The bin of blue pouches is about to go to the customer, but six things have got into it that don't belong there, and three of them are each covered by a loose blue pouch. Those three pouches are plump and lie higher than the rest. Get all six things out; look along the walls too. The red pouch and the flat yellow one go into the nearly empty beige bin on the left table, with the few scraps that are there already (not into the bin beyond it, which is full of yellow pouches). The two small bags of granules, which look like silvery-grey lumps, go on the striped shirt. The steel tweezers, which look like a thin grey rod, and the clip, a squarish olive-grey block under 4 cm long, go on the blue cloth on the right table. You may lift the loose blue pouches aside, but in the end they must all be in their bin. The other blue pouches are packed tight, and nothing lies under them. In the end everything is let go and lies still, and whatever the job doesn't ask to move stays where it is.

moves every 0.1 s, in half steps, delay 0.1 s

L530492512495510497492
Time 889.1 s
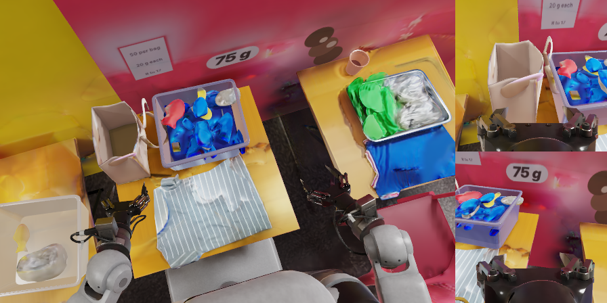C572 R561745313461557572588500548088e600693169 L423746305492559581599497512088e392710164

L561482527488520491492
L588464550487528486494e429482620
L599458562488534484500e399446653
L597462571489538487500
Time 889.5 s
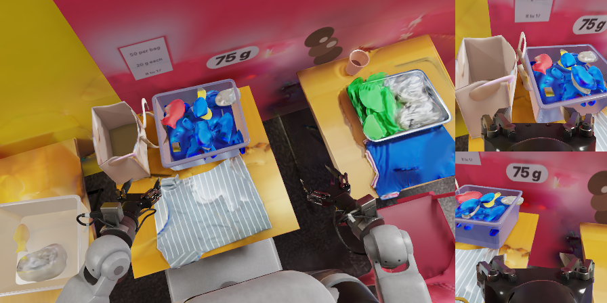C572 R561745313461557572588500548088e600693169 L438743311511566574599487497081e386710178

L597468578490538483500
L590478590488528497500e462434682
L574486603490518514500e487428705
L562500616490518522500
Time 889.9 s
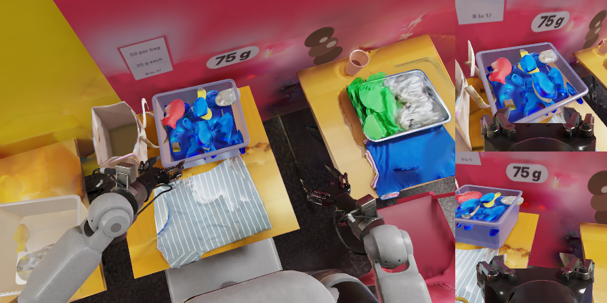C572 R561745313461557572588500548088e600693169 L458739326532571563595478477081e375698211

L539514626489516526500
L500534631487512526500
L484542630488512524500
L455554629486510527500
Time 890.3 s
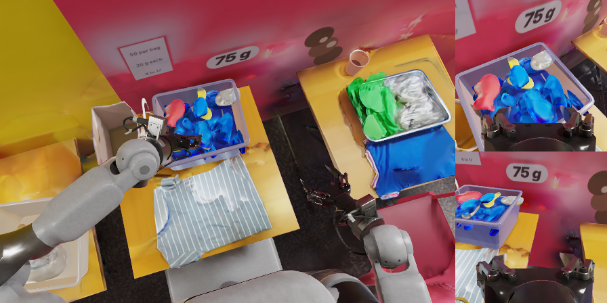C572 R561745313461557572588500548088e600693169 L467743349528581552593489466081e380679247

L447558622486510527500e582366619
L435556611488508528500
L428552599489508526500
L439544575490506520500e593442564
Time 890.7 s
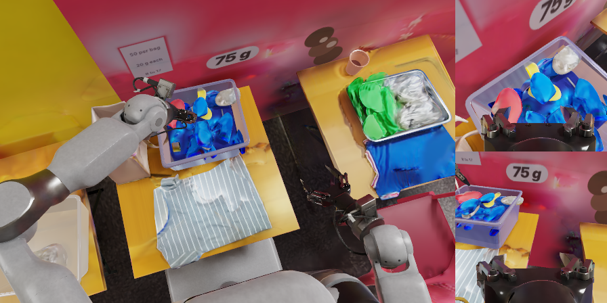C572 R561745313461557572588500548088e600693169 L460755370519589541591500458081e395658269

L442532561493504519500e582462551
L462514535497502512500
L481502518
L495498505
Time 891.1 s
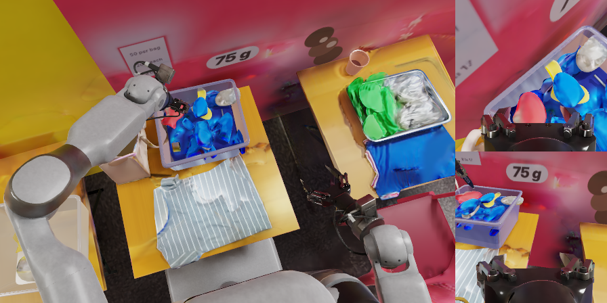C572 R561745313461557572588500548088e600693169 L453761379512592537589506455081e409651278

hold
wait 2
L492522500
L484546498
L485562496
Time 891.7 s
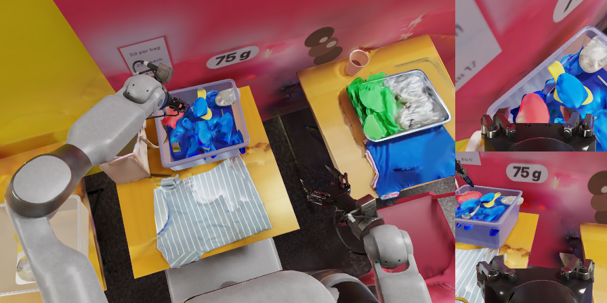C572 R561745313461557572588500548088e600693169 L452763380512592537589507455081e409652278

L490560497e520520511
L498548501e524512512
L495540503
L497530505
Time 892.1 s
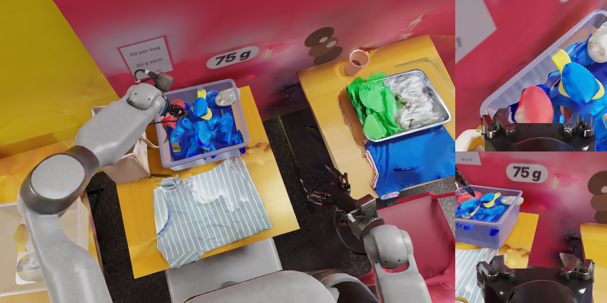C572 R561745313461557572588500548088e600693169 L450773380512592537589507455081e412656280

L499526504
L499516502500500500460
L500508500500500500460
L500502500500500500460
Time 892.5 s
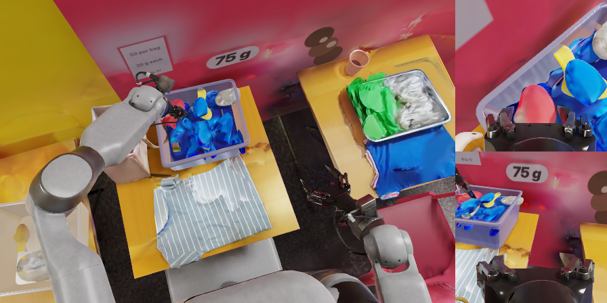C572 R561745313461557572588500548088e600693169 L450777381512592537589506455063e414659280

L496504499500500500460
L498504499500500500460
L499504498500500500460
hold
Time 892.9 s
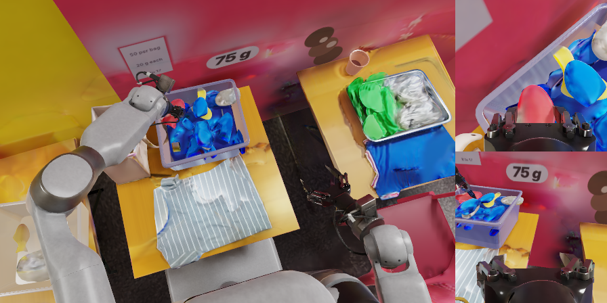C572 R561745313461557572588500548088e600693169 L450777381512592537589506455055e413659280

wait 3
L506480493
L513460489
L527434478503494497490
Re517480505 L538412473509488496490
Re521476506 L549408439506486493490e453426467
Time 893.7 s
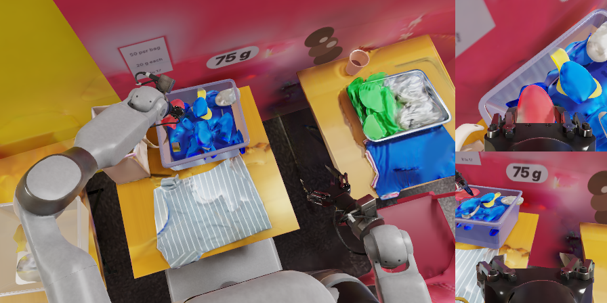C572 R561745313461557572588500548088e601693169 L451769377510592539591508459055e409653278

L561408411503484490490e452424462
L553426386498482491490
L549446372492482492490
Re521476506 L545464363489484493490
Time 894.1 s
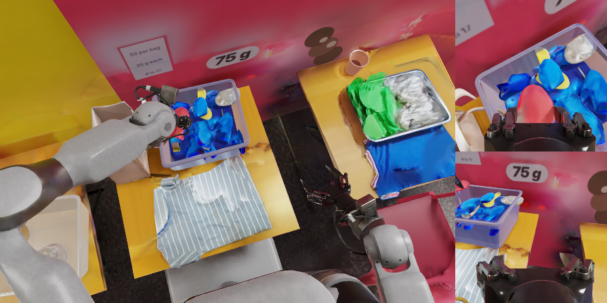C572 R561745313461558572588500548088e603690169 L458755359508591540596503474055e400641271

Re525474509 L540470366491484494490
L522478363490482491490
L507482363489482493490
L471490374491482494490e431516432
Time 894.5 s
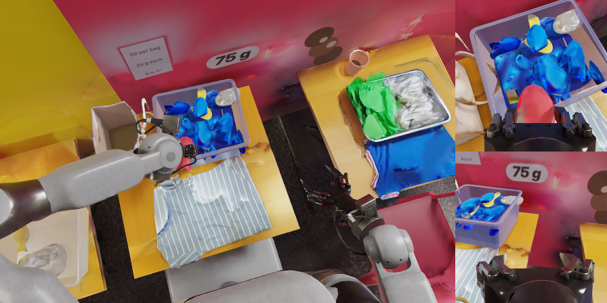C572 R561745313461558572588499548088e605688170 L462751331506594534599498488055e391637262

Re519480507 L447496380491482494490e417530414
Re521476508 L418506395493476496490
L410508410494476500490
L391514427495474503490
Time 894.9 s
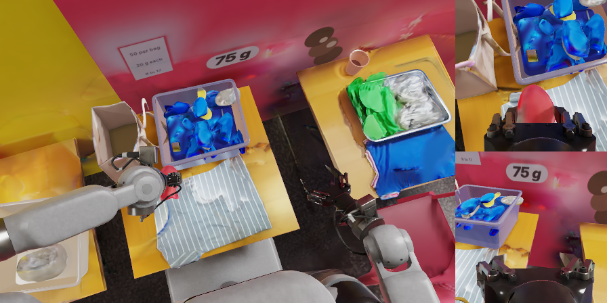C572 R561745313461558572588499548088e607686171 L449752309503596529600495504055e377641245

L383514442499472504490e442538385
R468500510495488488463 L377516451501472504490e449546381
R435502520488474476463e593484608 L381520456499472504490
R407494529487462472472e614478663 L377520465499472504490
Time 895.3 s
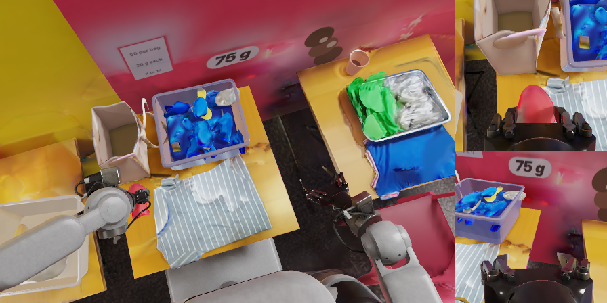C572 R558746314461563568585496552070e613685178 L424756297494596527597499524055e366646223

R402498526484458473491 L371522470501472504490
R404500528486456476500 L365520477503470505490e489530402
R407502531486454476500e569374763 L365520479502470507490e494530414
R412510528486452476500e525356763 L365522479502470507490
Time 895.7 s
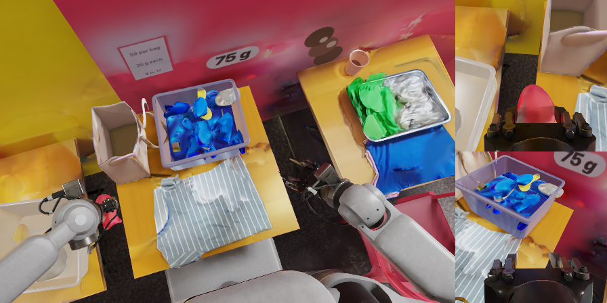C572 R538746319456577547565490576052e631675218 L398760290485596525591503542055e363651204

R413510531487454480500 L363522478504470507490
R417512534488454484500 L363520478507470506490
R420512537488452484500 L364522476505470505490
R418516534487452488500 L367536477506470508490
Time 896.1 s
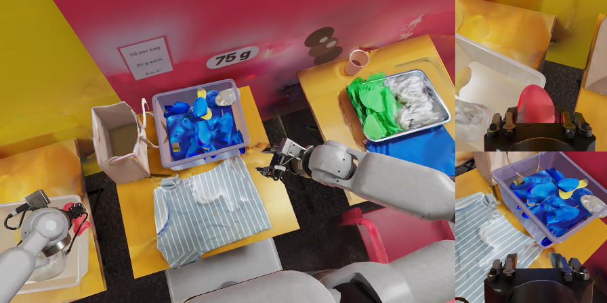C572 R519748324454586523533493594052e625646266 L372765284476594524580506559055e363654192

R414516537488452493500 L369548480506472508490
R406520541491462494500e360448622 L392578477503480505490
R396522549498472491500e353466608 L405598483503486505490
R383526543501478488500 L443620487501494502490e496536555
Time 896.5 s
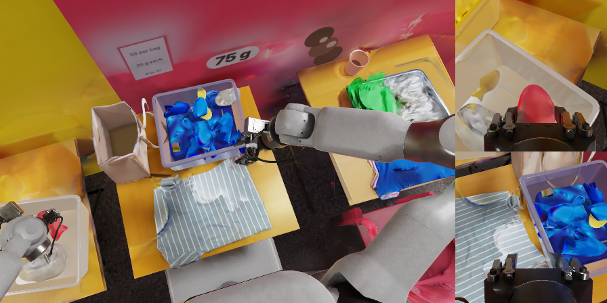C572 R500751330456590501502500600052e599631295 L349778280468592523569506572055e363656191

R375528543503482488500 L463630490e497550565
R373532543503484488500 L486620496
R374536545505486489500 L492602500
R383536541505488489500 L495576505
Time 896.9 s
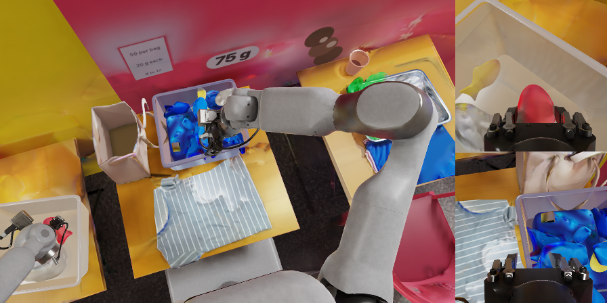C572 R475757337464593497488499599052e569631309 L343802278467592522568506573055e363663203

R395532536503490490500e362526519 L498562501
R418528530502492492500e390524508 L495542505
R435522528503492495500 L498534506
R467514516 L498514508500498500522e503518503
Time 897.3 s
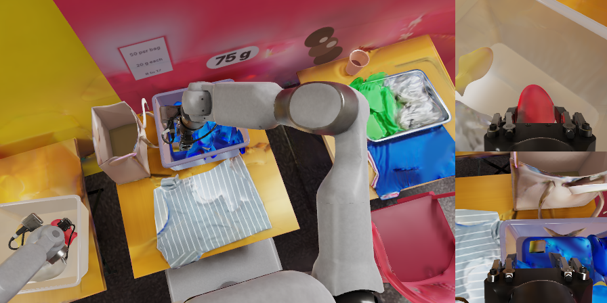C572 R456763343470595496480498598052e545636314 L343813278467592522568507573055e364669211

R486506507 L498502508500500500522e501510496
R498502501 L496494514502500501519
L495494509502500501505
L499494510
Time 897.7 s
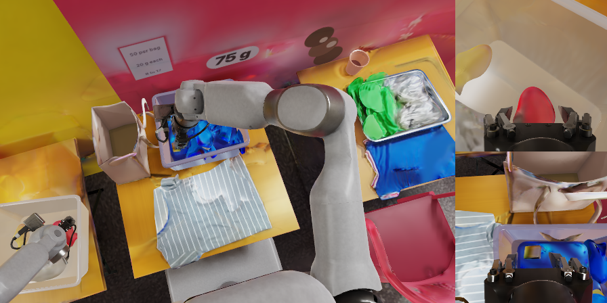C572 R453764344471596496479498598052e541638314 L343815278467592521568508573075e364671211

L499496510
L500496508
L498498506
L499498504
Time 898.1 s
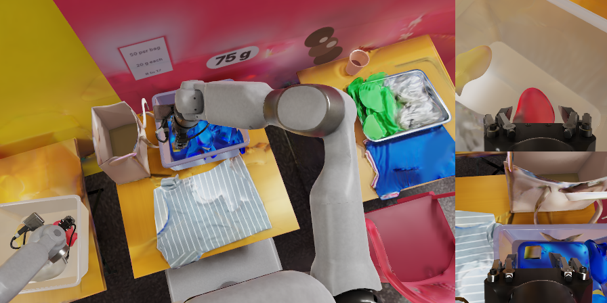C572 R453764344471596496479498598052e541638314 L343815278467592521568507573076e364671211

hold
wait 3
R497526503498504499500 L507460496
R497552505498508499500 L515420491
R498562501498506499500 L523384490
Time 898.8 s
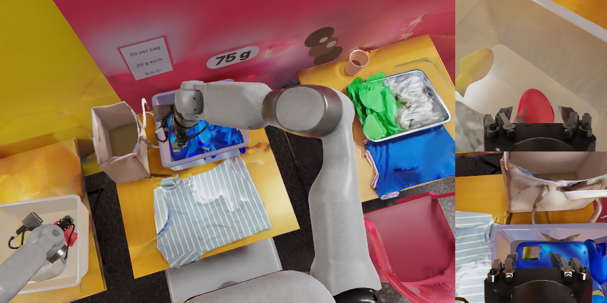C572 R453767345471596496481498598052e540640314 L343810277467592521568508573076e364668207

R498554501498504499500 L534368490
R495542503 L535360493
R496534501 L535360493
R498526499e501532502 L530376496
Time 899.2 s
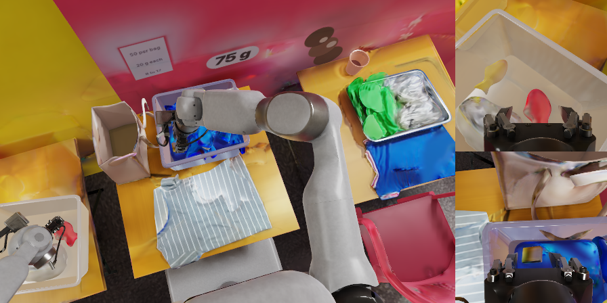C572 R452777345471596496483499599052e537648315 L347784274467592520568508573076e363658190

R498522499e505530503 L526392497
R498510499498502499460 L516440500
R501504502500502500460 L508478502
R503504503500500500460 L505500497
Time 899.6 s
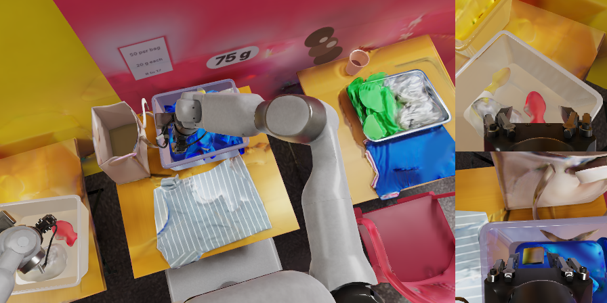C572 R451780345471595495483500599040e537652315 L351767273467592522568507573076e366655178

R506506502501500498466 L503502497
R506504502501500498466 L501502496
R506504502501500498466 L501502496
R506504502
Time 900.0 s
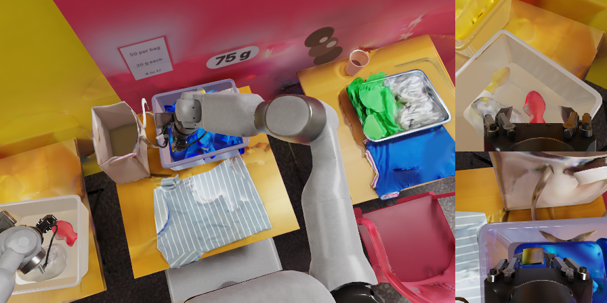C572 R451780345471595496483499599035e538651315 L351767273467592522568507573076e366655178

R506504502
R506504502
R504502501
R504502499
R504502499
R504502501
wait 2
R506480500
R508458500
R517428498502502501490
R516406494504502501490
R552406483502504501490
